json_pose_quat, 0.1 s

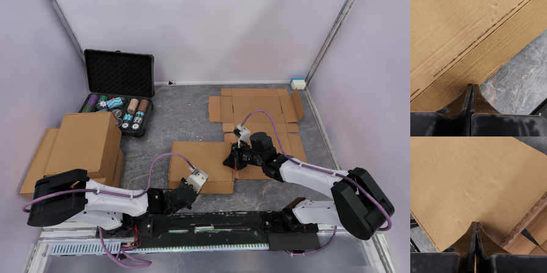R 227 -76 80, 44 71 -55, 55 -70 -46, 0. L 123 49 33, 60 -53 -60, -68 -73 -4, 0. Camera -160 26 866, 54 -2 -84, -3 -100 1
{"right": {"position": [0.227, -0.076, 0.080], "rotation": [0.339, -0.860, -0.188, -0.333], "gripper": 0.000}, "left": {"position": [0.123, 0.049, 0.033], "rotation": [0.147, 0.829, -0.336, 0.422], "gripper": 0.000}}

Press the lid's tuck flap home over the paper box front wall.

{"right": {"position": [0.226, -0.076, 0.078], "rotation": [0.332, -0.865, -0.184, -0.329]}, "left": {"position": [0.129, 0.037, 0.035], "rotation": [0.171, 0.819, -0.343, 0.427]}}
